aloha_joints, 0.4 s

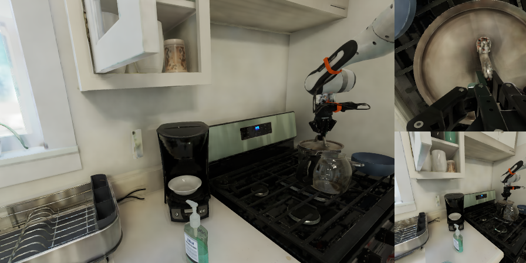R joints -11 17 -20 -108 5 125 -10, 539 -313 194, -1 -2 -100, 39 92 -3, 13. Camera 60 682 465, 84 -49 -23, -51 -86 -4
[-0.192, 0.294, -0.354, -1.878, 0.095, 2.177, -0.172, 0.14]

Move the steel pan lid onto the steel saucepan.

[-0.199, 0.326, -0.345, -1.870, 0.137, 2.187, -0.171, 0.01]
